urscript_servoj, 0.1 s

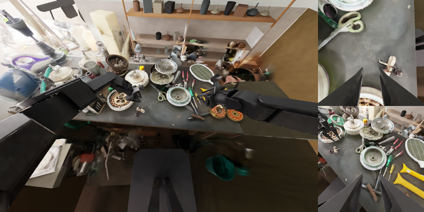R joints -48 64 82 -120 -65 -23 23, 507 -201 214, 62 44 -65, 58 -81 0, 40. L joints 51 -31 -65 56 23 -65 -19, 581 166 69, -1 -50 -87, -100 3 -1, 37. Torso joints 20. Base. Camera 216 25 600, 50 0 -86, 0 -100 0
servoj([-0.8343, 1.1087, 1.4364, -2.0945, -1.1351, -0.4055, 0.3933]) # right
rq_move(154) # right
servoj([0.8819, -0.5423, -1.1297, 0.9803, 0.3950, -1.1263, -0.3368]) # left
rq_move(162) # left
set_torso([0.020])
set_base([0.000, 0.000, 0.0000])

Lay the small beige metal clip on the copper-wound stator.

rq_move(152) # right
servoj([0.8819, -0.5423, -1.1568, 0.9925, 0.3022, -1.1595, -0.2456]) # left
rq_move(159) # left
set_base([0.000, 0.000, 0.0007])
